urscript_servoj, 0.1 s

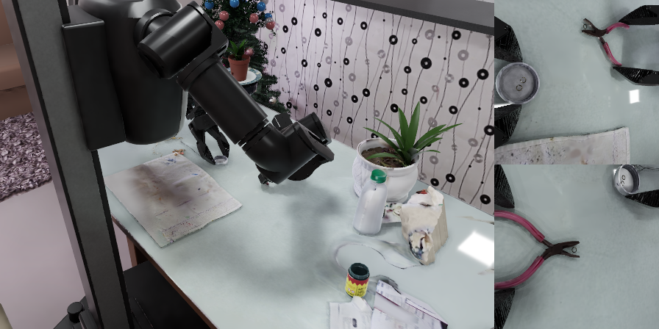R joints -33 -41 62 -97 -11 31 43, 388 -60 -2, 5 58 -82, 100 -9 0, 89. L joints 8 47 -24 -108 -2 14 -54, 294 126 12, 5 -70 -71, -100 -8 0, 48. Camera -358 -986 803, 48 70 -53, 82 -57 0
servoj([-0.5717, -0.7209, 1.0735, -1.6920, -0.1918, 0.5367, 0.7530]) # right
rq_move(9) # right
servoj([0.1393, 0.8121, -0.4129, -1.8846, -0.0263, 0.2406, -0.9456]) # left
rq_move(123) # left

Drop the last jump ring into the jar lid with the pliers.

servoj([-0.5686, -0.7354, 1.0661, -1.7119, -0.2008, 0.5490, 0.7493]) # right
rq_move(33) # right
rq_move(145) # left
